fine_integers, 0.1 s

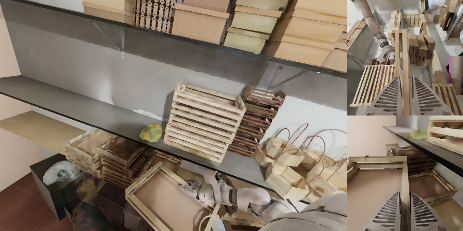R 390 -357 310, 75 38 -55, 46 -89 0, 25. L 274 -90 290, 12 -99 3, 1 -3 -100, 29. Base. Head -29 31. Camera 61 -2 925, 74 -48 -46, -44 -87 20
39006,-35694,31026,-25084,-6081,-13609,2475,27427,-8975,29034,-1159,21259,-21818,2921,0,0,0,-5051,5385

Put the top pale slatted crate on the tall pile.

38992,-35702,31001,-25090,-6077,-13599,0,27449,-10555,28890,-1177,21290,-21793,2905,-3,3,-4,-5052,5380
